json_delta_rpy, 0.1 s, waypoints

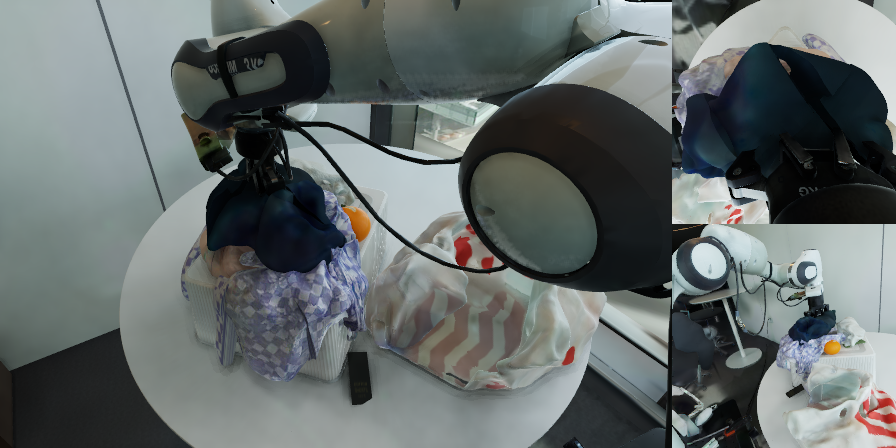R 687 240 237, 0 0 -100, 100 6 0, 62. Camera 77 340 706, 72 -27 -64, -35 -94 0

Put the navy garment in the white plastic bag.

{"arm": {"position": {"x": 1.5, "y": -1.3, "z": 52.2}, "rotation": {"roll": -0.2, "pitch": 0.1, "yaw": 0.7}, "grip": 0.25}}
